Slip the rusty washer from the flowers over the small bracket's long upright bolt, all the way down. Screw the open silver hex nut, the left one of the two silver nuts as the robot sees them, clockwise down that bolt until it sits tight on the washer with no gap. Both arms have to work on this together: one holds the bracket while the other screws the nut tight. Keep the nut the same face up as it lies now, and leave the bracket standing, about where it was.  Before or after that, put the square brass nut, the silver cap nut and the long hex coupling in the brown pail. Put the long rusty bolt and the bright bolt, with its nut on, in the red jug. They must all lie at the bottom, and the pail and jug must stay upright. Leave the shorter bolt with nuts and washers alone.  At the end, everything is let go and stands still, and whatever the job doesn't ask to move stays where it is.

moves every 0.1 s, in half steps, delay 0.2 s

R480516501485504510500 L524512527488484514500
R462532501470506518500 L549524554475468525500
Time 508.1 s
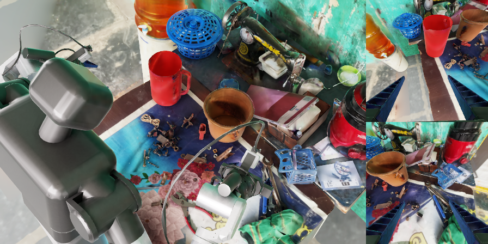C557 R555838430542558570586500449104e493810330 L428839525572558538544503410103e332813462

R443540511459506526490 L607522472472462534492
R433550509450508533490 L642534381465454543492
R429550511448508533489 L597532300457452544491e723398697
R431550509448510535493 L531532262454446546495e700314690
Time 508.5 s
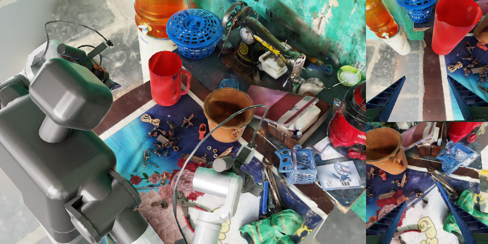C557 R546847430533580550582501443098e502808340 L440846525547579540566498425098e351816484

R445538509461506529493e546470589 L470550270445430558493e684320641
R465526509474504519500e534466556 L444564271436414569495e678374582
R488514500485504508500 L440560320444416566495e649410543
R496504501 L456548361453426559500e615440517
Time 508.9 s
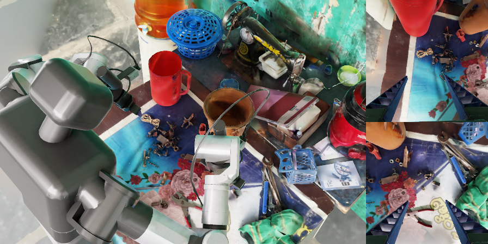C557 R533856431515597520579501438087e513804359 L455850491532593519578486439088e380808503

Re511482494 L475528419473452538500e573464505
Re509482493 L495508480494486513500
hold
hold
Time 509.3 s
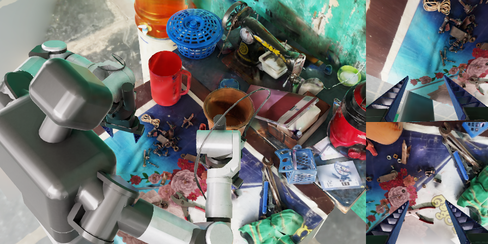C557 R532857431513598516578500437086e516801362 L449857470501600500596499473085e397799507

hold
hold
hold
hold
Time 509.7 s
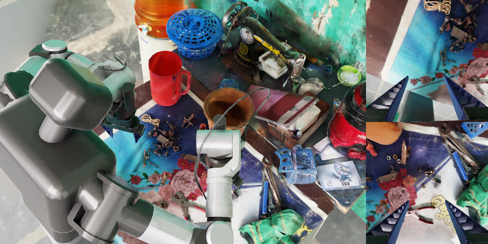C557 R532857431513598516578500437086e516801362 L449857470500600500596500473085e397798507

hold
hold
R510514501500470500488 L519520506490488503477
R522526499500442500488 L538538511478478505477
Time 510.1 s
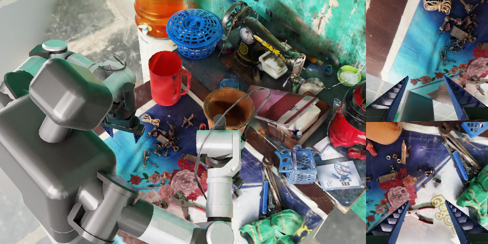C557 R532857431513598516578500437086e516800362 L449857470500600500596500473085e397798507

R533540492496422501475 L555554517469468506460e505504495
R539548491496406501480e516470496 L567564521462462505465e513508492
R543548490496402501471e515474508 L554554525472468504463
R545546490496406499480 L536540515478476503479
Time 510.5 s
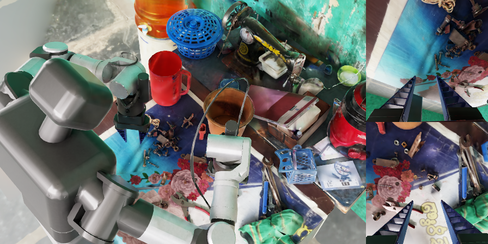C557 R536863431504598520598500482062e517798360 L458866472499598481599499489042e398800506

R528530494496440501490 L519518504488490502491
R518522496498460500490 L506506501
R516520500500458500491 L503498496
R510514499498476500495
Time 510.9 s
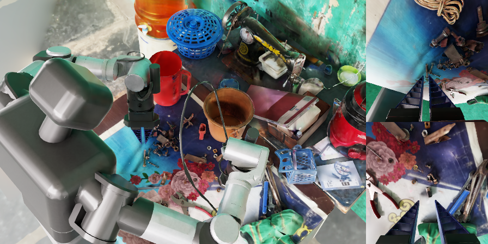C557 R543870430494598517593500537036e519795363 L464872475500595469600500502013e400802504

R504504499
hold
hold
hold
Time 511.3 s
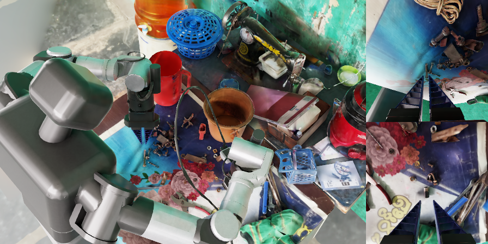C557 R545872430491598515587500550030e519795365 L464872475500595469600500502013e400803504

hold
R498514502 L499514496
R496528503 L499526494
R494540503500498500500 L497542490
R496548501 L497550490
R496540501 L497540490
R498526500 L496526497
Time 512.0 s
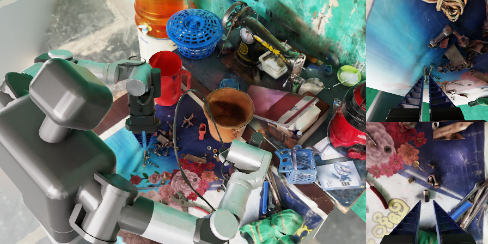C557 R544878430492599515586500551030e519797366 L465878473501595469600500502013e400805502

R500514500 L498516498
R498512500e504492499 L498514498
R498508500e506490499 L498508498
L498506500
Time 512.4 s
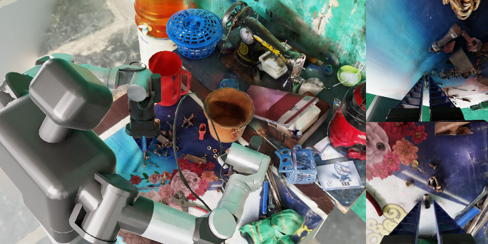C557 R544883431491599515586500551030e518799367 L465882472501595469600500502013e400807501

R502500500500500500478 L498504502502500500487
R502500500500500500478 L498504502502500500487
R500500500500500500489 L498502500500500500494
R500500500500500500492 L496504503500500500494
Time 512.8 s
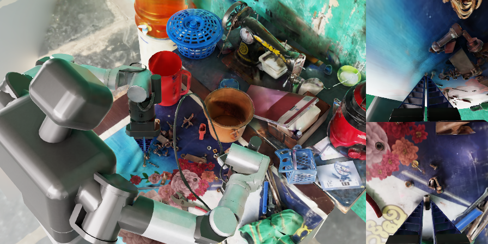C557 R544884431491599515586500551017e518798367 L465883472501595469600500502006e401807501

R500500500500500500492 L496502503500500500494
R500500500500500500492 L496502503
L498502502
hold
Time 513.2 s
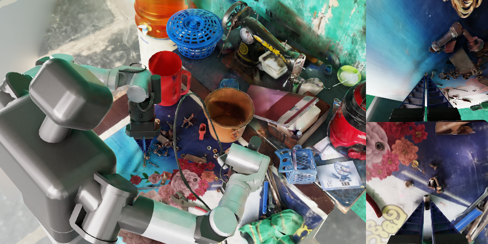C557 R544884431491599515586500551015e518797367 L465883472501595469600500502006e400806501

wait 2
R500480500 L498482502
R500460500 L498462500
R502428532506514501490 L509418511506510497494
R502408562510528503490 L517386522512520496494
R503398588515538504490 L523368535518526496494
R501398597515544504490 L521366540520530495494
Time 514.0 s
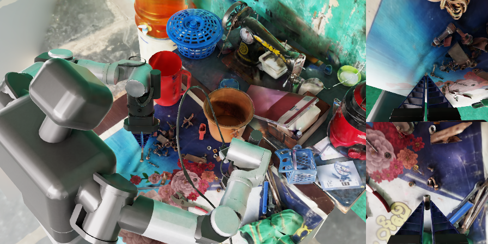C557 R544874434491598517590501544015e520794368 L464873474498596472600501498006e401802504

R501400601516544502490 L524366543521532493494
R503400602518544502490 L524366543521532491494e529398520
R500414611518550500490 L526378561521534489494e520392517
R501428619520556497490 L529390583525536489494
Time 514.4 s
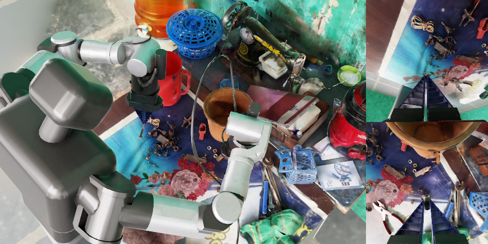C557 R544854453496596529599500512016e521789377 L467846483496599487597501477006e408787508

R499452629522558495490 L535420600523534489494
R499472633522562495490 L541442612522534487494
R495494634519562493490 L540470622521532487494e496452503
R499506631519564489490 L542488624517530488494e498462500
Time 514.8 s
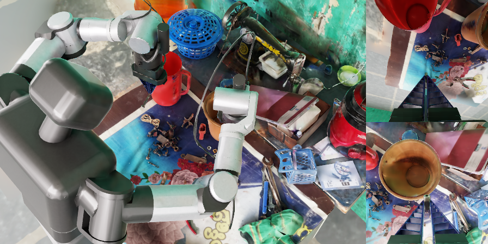C557 R545841479514590541595500468016e518786392 L473827502502600504587500451006e411770510

R497510601513548490490 L539494630517528488494
R497508569507532493490 L543494628516528486494
R506504529501518496490 L533496595510520487494
R501500508 L524498561505514491494
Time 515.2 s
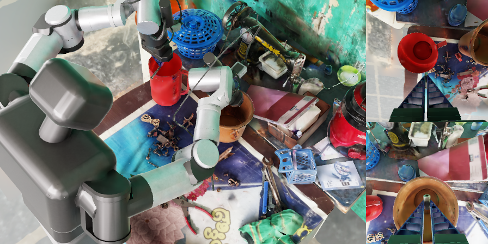C557 R544842503537583541574500433016e507785412 L481825529514598516572501431006e411764510

R504498499 L516498526501508496494
L510496503
L509496493
L509496493
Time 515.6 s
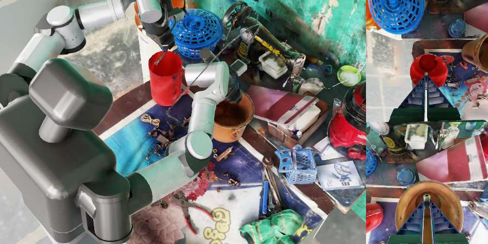C557 R545843505540583539571499429016e503784417 L484825541520596518567501425006e412764510

L509496493
L509496493
L505496495
L504496497
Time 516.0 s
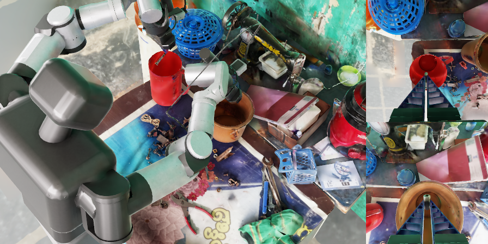C557 R545843505540583539571499429016e503784417 L485825541520596518566500425006e413764509

hold
hold
hold
hold
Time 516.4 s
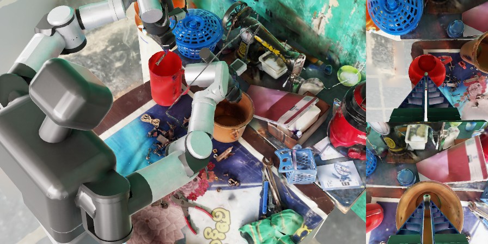C557 R545843505540583539571499429016e503784417 L486824541520596518566500425006e413764509

R502528498 L502522500
R504556497502500502490 L502544500
R505590491 L496570501
R507606491 L494584503
R505608489 L492592503
R507600489 L494590501
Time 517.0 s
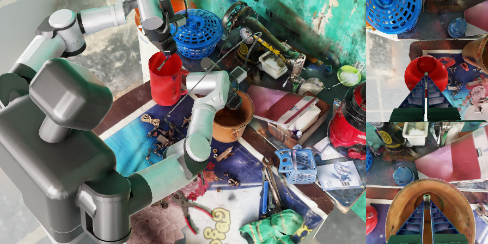C557 R545855506539582541571501430016e501788417 L486834541521596518566499425006e413768509

R507570491 L492580503
R505542491 L492572503
R504514497 L495550505
R501504496 L494534501
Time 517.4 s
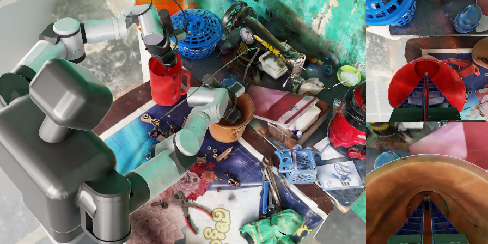C557 R546872504539583540571501430016e493791422 L486851541521596518566499425006e412776509

L496516503e496516499
L496508501
R501504496498500500514 L498502500500500500514
R501504496500500500509 L496502503502500500509
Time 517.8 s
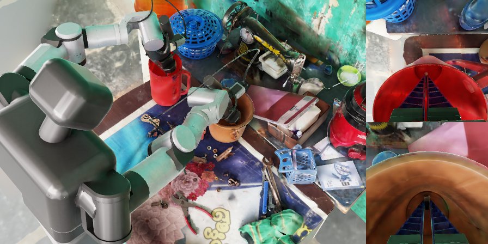C557 R546873504539583540571501430016e491790424 L485857542521596518566500425006e413780508

R498500502500500500505 L496502501502500500505
L496500503
hold
hold
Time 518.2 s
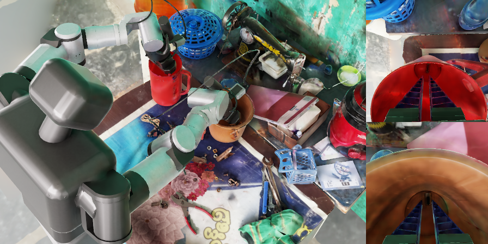C557 R546873504539583540571500430024e491790424 L485857541521596518566500425015e412781508

Re505504495
Re505504495
Re507504493
Re507504493
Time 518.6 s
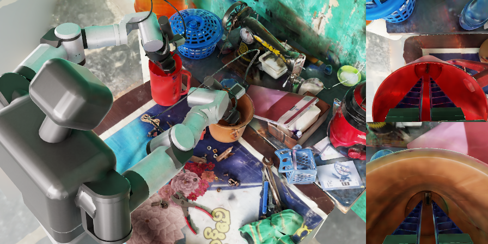C557 R546873504539583540571500430024e490789425 L485857541521596519566500425015e412780508

Re507506493
Re509506493
R498466502 L502470500
R498434502 L502440498
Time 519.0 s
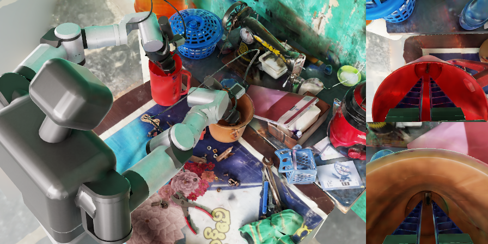C557 R546873504539583540571500430024e491789424 L485857541521596519566500425015e412780508

R495404507 L508406497
R489388508 L509390495
R481388490498510502500 L509384491500500498500
R472396473497522506500 L506386487498498498500
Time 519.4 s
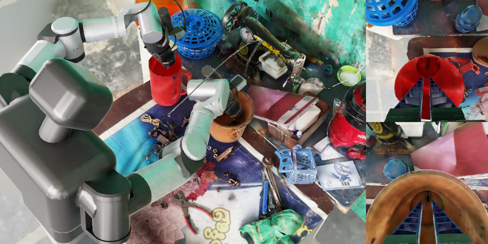C557 R546859504539584539571500429024e499789418 L485843541520596519566501425015e412774509

R447442432490544515500 L492446441491488507500
R430482394485566524500 L478502394486476514500
R422502381486570530500 L473538370482478516500
R424502381490572532500 L471544373482480516500
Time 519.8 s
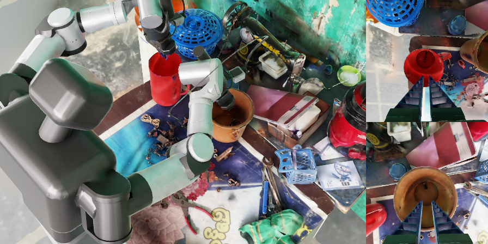C557 R537843493539589523549501413024e504785415 L483828533515598516573500431015e413767509

R436512395494578535500e534506455 L469546373480478515500
R444524411501582538500e551490441 L469544373480478515500
R480538436504582534500 L470546375478478513500
R493554461509582535500 L471548375477478511500e498522498
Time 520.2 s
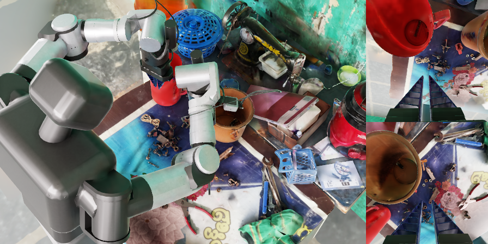C557 R521844470520598500492502400024e508789408 L477837507502600504584500446015e413772509

R511568489517586536500 L471564385475476511500e494528499
R525574507522586531500e510542438 L471578401477476511500
R537584521528586527500e502548435 L478604424477476509500
R548590528529586522500 L485620446477476507500
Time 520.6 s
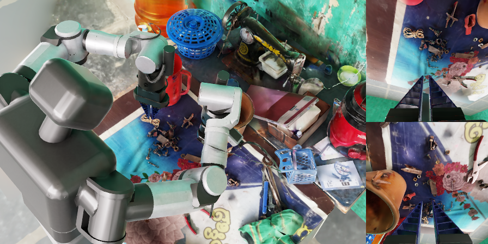C557 R520855465494600507434501424024e512796397 L471849482495599486593500464015e413780508

R535572520524566517500 L491600475483480506500
R524552513517546510500 L495572491488488504500
R509524509508522503500 L502534498494494501500
R500510498 L500510498
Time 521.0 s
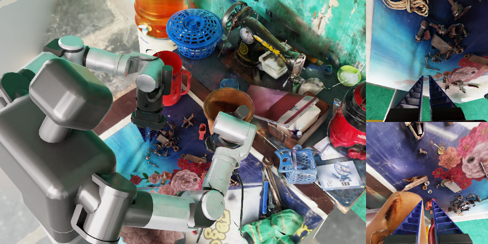C557 R529870471491595531405500470024e511805386 L468869473494596472598500478015e411792505

L504498497
L504498497
L504498497
hold
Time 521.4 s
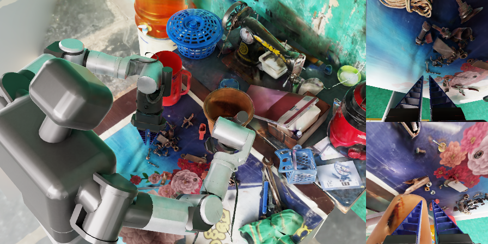C557 R529872471492594533403500475024e509808385 L468872473494595470598500480015e410794504

hold
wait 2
R499512504 L499514496
R499526506 L499528494
R495540509 L495542491500498502500
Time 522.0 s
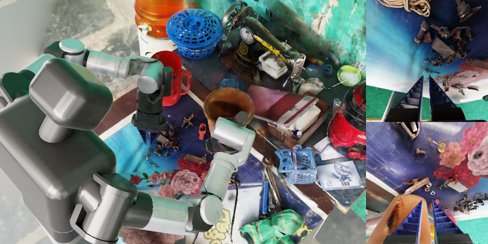C557 R529873471492594533403500476024e509808385 L469873473494595470598499480015e411794504

R495546511 L493548491
R495536507 L493540493
R499522504 L494526497
R501514504 L498516498
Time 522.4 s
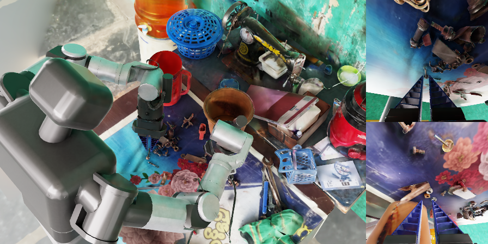C557 R529881473492594533403500476024e507809387 L469880471494595470598500481015e411797502

R499510504 L498512498
R498504502 L496508501
L496506501
R498500500500498500483 L496504501500498500485
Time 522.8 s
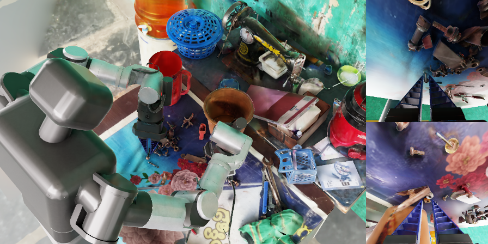C557 R529883474492594533403500476024e506810389 L469883471494595470598500481015e411799501

R498500500500498500483 L498504500500498500485
R500500500500500500492 L496502503
R500500500500500500495 L497502504
R500500500500500500495 L498502502
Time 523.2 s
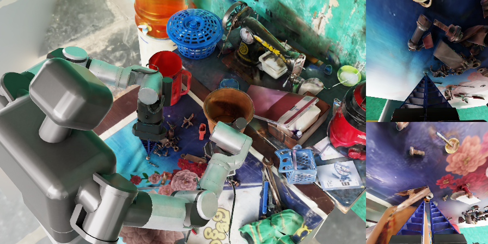C557 R528884474492594533403500476013e506810389 L468883470495595469598500481003e411799501

R500500500500500500495
R500484498 L498486502
R501468496 L498470502
R503454494 L502452500
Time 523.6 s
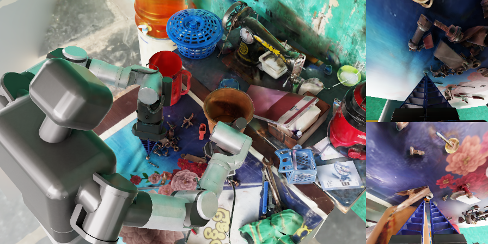C557 R528883474492594533403500476013e506809388 L468883471494595470598500482003e411799501

R503446492 L506442497
R503456496 L506452497
R502468498 L504464497
R502482498 L502480498
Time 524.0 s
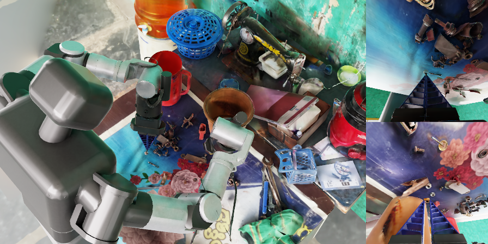C557 R529874472492594533403500475013e509808386 L468874471494595470598500482003e410795504

R502492500 L504490497
L502496498
L502496498
L502496498
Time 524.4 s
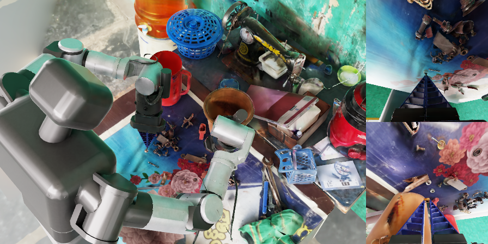C557 R529871472492594533403500475013e510807385 L468871471494595470598500482003e410794505

L502496498
L502496498
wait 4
R491482491492476497490 L499468522512512498497
R479466481483454494490 L498436543522524495497
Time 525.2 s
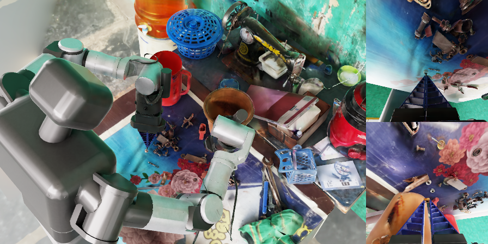C557 R529871472492594533403500476013e510806386 L468871471494595470598500482003e410793505

R473444479480434486490 L502404564531536488497
R466438472476420483490 L502386574534542485497
R471434478477418479490 L507382582534542483497
R475438481481418474490 L507388588534542481497
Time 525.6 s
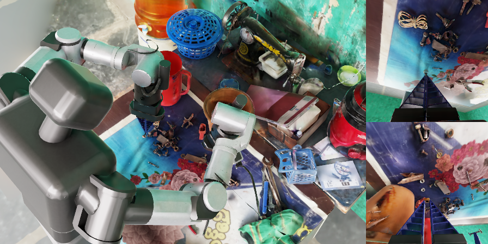C557 R523863467488598517420500440013e512799392 L467856481495599487593500462003e410783508

R481444494486418472490 L519406602530536480497
R489448506490418471490e508440531 L531424613524532481497
R503456522494416469490e508438527 L542452624516522486497e485458506
R518462532497416464490 L551472630513516488497e502474500
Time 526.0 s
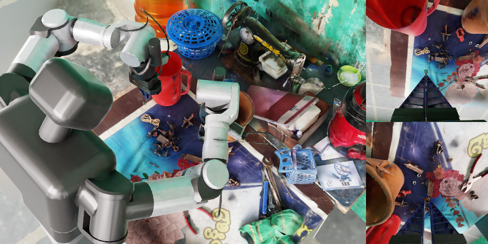C557 R519851464502600500469500405013e514789400 L470834501508599510577500436003e406769513

R530472557504418467490 L552492634511510491497
R542480575508418469490 L554502632507506493497
R559490593512420470490 L542504601503504496497
R568498606517420474490e495486511 L528502573503500496497
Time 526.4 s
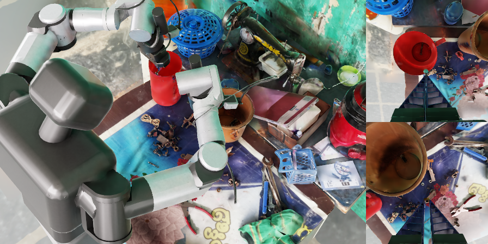C557 R523844473524597509532501405013e514780405 L481829528518597517567500426003e406765512

R575500607521422477490 L513502537
R574498601521424479490 L504502512
R546500557513458488490
R529500537510476497490
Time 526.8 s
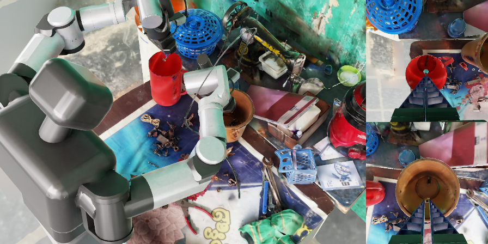C557 R537843496527588539582500443013e513778407 L486829540521596518566500425003e412765510

R526500547512466496490
R524498527508484497490
R509498507
R499496504
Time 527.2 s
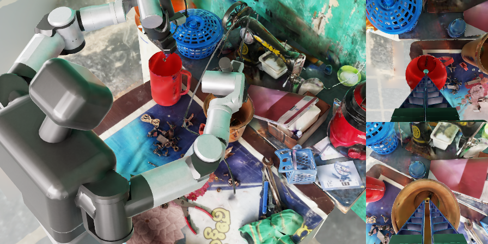C557 R544843505520584551593500464013e511779409 L486829540521596518566500425003e412765510

hold
hold
hold
hold
hold
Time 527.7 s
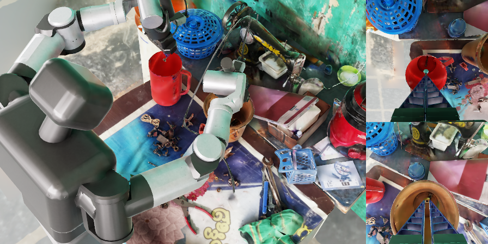C557 R544843505520583552593500464013e511779410 L486829540521596518566500425003e412765510

hold
R498528502 L500506498500530500497
R496554503502498500490 L499510496500560500497
R496590497 L496518499498578500497
R497606496 L498522498498590500497
R494606497 L506560497498550500497
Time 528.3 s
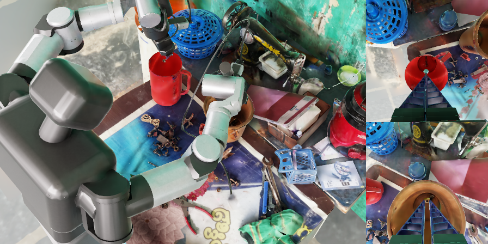C557 R544850507520582553594500465013e509782411 L486831539525596511539501408003e411767510

R497598496 L516594496498512498497
R499570494 L511606492
R501544492 L508596497
R503518496 L506568497
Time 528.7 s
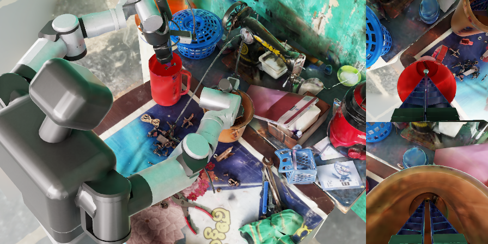C557 R542869507519582553594500466013e502789416 L489845539528596503508500400003e414773508

R500506500 L502542498
L500518502
L498508500
R502498500500500500514 L498500500500498500514
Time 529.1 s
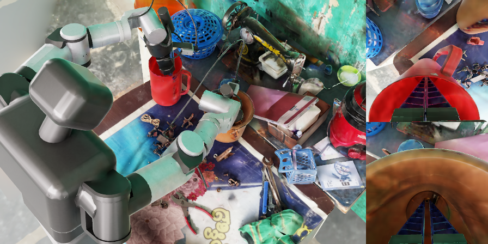C557 R542873507519583553594500465013e498790418 L490857538528596502508500400003e417779506

R500498500500500500509 L498500500500500500514
R500500500500500500506 L498500502500500500510
R502502498
hold
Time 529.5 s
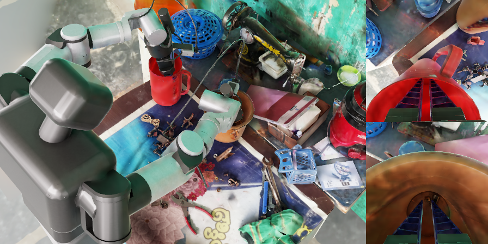C557 R542873507519583553594500465022e498790419 L490857538528596502508500400015e417779506

hold
hold
hold
hold
hold
